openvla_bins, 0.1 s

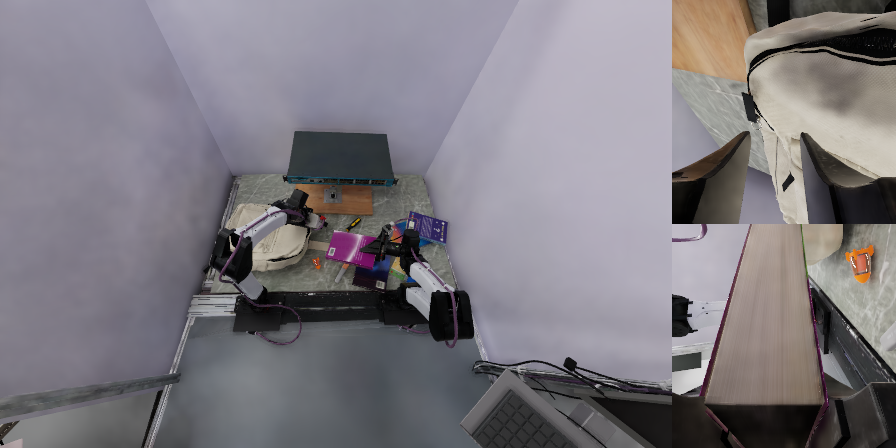R 114 110 882, -95 -17 27, 13 56 82, 28. L -186 -40 1008, 10 5 99, -23 97 -3, 36. Camera 975, 3 -51 -86

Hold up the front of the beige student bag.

128 128 128 128 128 128 0 126 123 135 130 128 127 104
